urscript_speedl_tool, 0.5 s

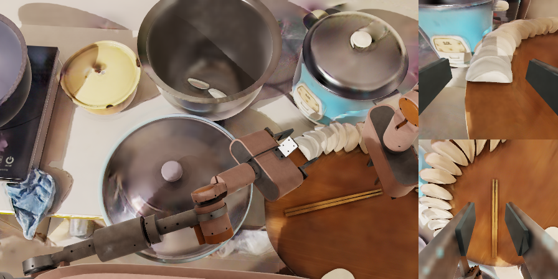R 332 808 288, 17 98 4, 22 0 -98, 32. L 201 888 372, 72 48 51, 58 0 -82, 77. Camera 1066, 0 91 40, 100 0 0

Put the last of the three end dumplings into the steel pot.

speedl(in_tool([0.000, 0.000, 0.000, 0.00, 0.00, 0.00]), a=5) # right
rq_move(151) # right
speedl(in_tool([-0.013, 0.004, 0.039, -0.04, 0.01, 0.01]), a=5) # left
rq_move(1) # left
